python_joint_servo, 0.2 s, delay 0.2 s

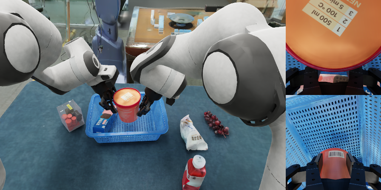R joints 15 18 7 -123 39 147 41, 545 19 132, 4 42 -91, -99 11 0, 40. L joints 17 19 -23 -122 -25 136 66, 557 134 131, -5 -41 -91, -99 11 0, 40. Camera -86 -12 771, 75 3 -66, 5 -100 2
right.servo_j([0.262, 0.315, 0.121, -2.149, 0.676, 2.562, 0.715])
right.gripper.move(0.040)
left.servo_j([0.302, 0.325, -0.393, -2.131, -0.444, 2.365, 1.149])
left.gripper.move(0.040)

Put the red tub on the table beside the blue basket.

right.servo_j([0.277, 0.203, 0.114, -2.151, 0.610, 2.472, 0.820])
left.servo_j([0.326, 0.200, -0.394, -2.130, -0.459, 2.240, 1.133])
